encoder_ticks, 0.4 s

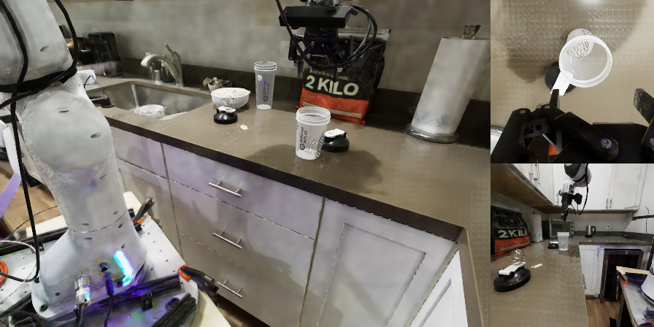R joints -1 -8 -12 -119 6 121 -32, 551 -100 220, 18 7 -98, -31 95 1, 88. Camera -22 -502 368, 55 66 -51, 77 -64 0
2042,1953,1912,699,2118,3420,1681,88

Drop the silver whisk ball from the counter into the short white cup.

2042,1960,1914,711,2101,3405,1695,88
